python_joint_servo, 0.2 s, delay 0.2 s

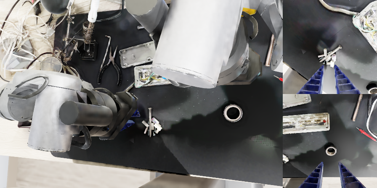R joints -54 -57 47 -127 -74 100 -15, 262 -168 165, 0 0 -100, 1 -100 0, 31. L joints -53 40 -70 -130 54 94 -59, 184 65 85, 0 -1 -100, 79 -62 1, 22. Camera 179 -209 696, 10 38 -92, 3 -92 -38
right.servo_j([-0.941, -0.991, 0.819, -2.214, -1.292, 1.745, -0.263])
right.gripper.move(0.031)
left.servo_j([-0.933, 0.702, -1.227, -2.273, 0.944, 1.642, -1.030])
left.gripper.move(0.022)

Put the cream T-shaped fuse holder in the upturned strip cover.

right.gripper.move(0.030)
left.servo_j([-0.953, 0.613, -1.312, -2.223, 0.895, 1.628, -1.196])
left.gripper.move(0.021)
